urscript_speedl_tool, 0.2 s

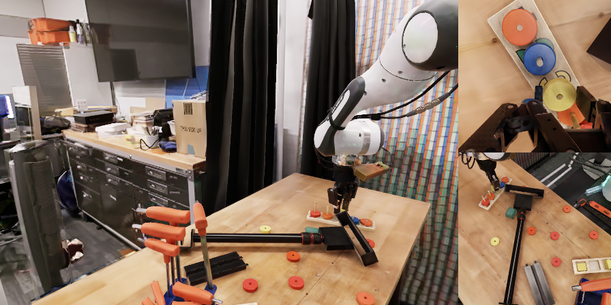R 371 426 836, 1 100 0, -82 0 -57, 35. Camera 475, -1 25 97, 100 2 0

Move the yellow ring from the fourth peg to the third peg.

speedl(in_tool([0.005, -0.001, 0.026, 0.00, 0.00, 0.00]), a=5)
rq_move(255)
